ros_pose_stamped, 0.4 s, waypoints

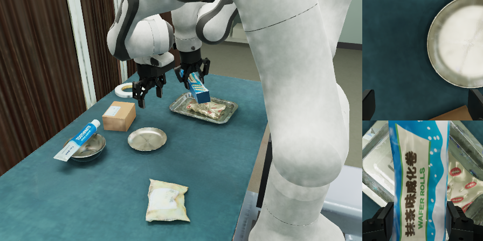R 374 -266 136, -8 -18 -98, -79 -58 17, 44. L 483 -110 121, -1 -3 -100, 28 96 -3, 85. Camera 64 739 637, 29 -79 -54, -94 -34 0
right_pose: {position: {x: 0.3741, y: -0.2657, z: 0.1360}, orientation: {x: 0.890, y: -0.446, z: 0.003, w: 0.098}}
right_gripper: {position: 0.0443}
left_pose: {position: {x: 0.4830, y: -0.1105, z: 0.1210}, orientation: {x: -0.144, y: -0.990, z: 0.015, w: 0.001}}
left_gripper: {position: 0.0849}

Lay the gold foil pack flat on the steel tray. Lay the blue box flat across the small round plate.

right_pose: {position: {x: 0.4289, y: -0.1253, z: 0.1254}, orientation: {x: 0.889, y: -0.448, z: 0.002, w: 0.099}}
right_gripper: {position: 0.0148}
left_pose: {position: {x: 0.5186, y: 0.0353, z: 0.1377}, orientation: {x: -0.144, y: -0.989, z: 0.019, w: 0.002}}
left_gripper: {position: 0.0850}
